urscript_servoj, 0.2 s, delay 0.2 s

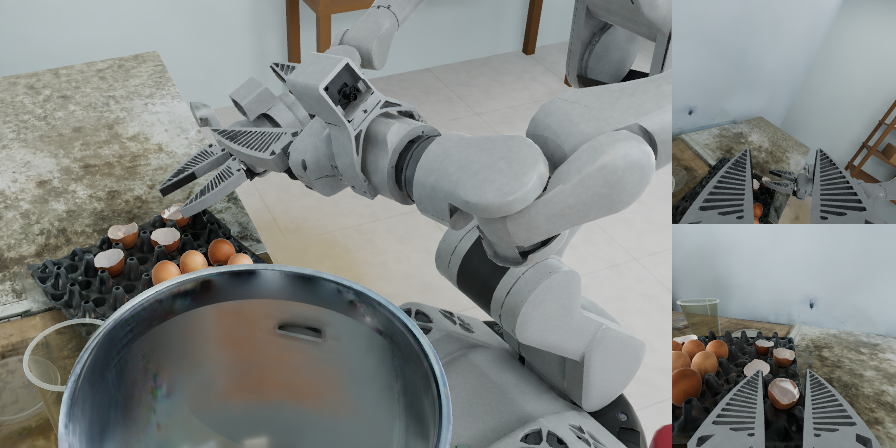R joints -81 -36 -14 -121 29 -8 -25, 525 -220 82, 94 6 -33, 7 -100 2, 55. L joints -49 70 117 -89 -96 10 -64, 547 91 394, 12 -98 -18, -88 -19 44, 84. Base. Camera 886 755 805, -44 -66 -61, -83 55 0
servoj([-1.4084, -0.6350, -0.2501, -2.1091, 0.5005, -0.1313, -0.4358]) # right
rq_move(138) # right
servoj([-0.8583, 1.2281, 2.0379, -1.5476, -1.6728, 0.1761, -1.1106]) # left
rq_move(77) # left
set_base([0.000, 0.000, 0.0000])

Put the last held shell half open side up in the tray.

servoj([-1.5885, -0.7711, -0.2037, -2.3057, 0.5005, 0.0068, -0.5511]) # right
rq_move(137) # right
rq_move(73) # left
set_base([0.000, 0.000, -0.0003])
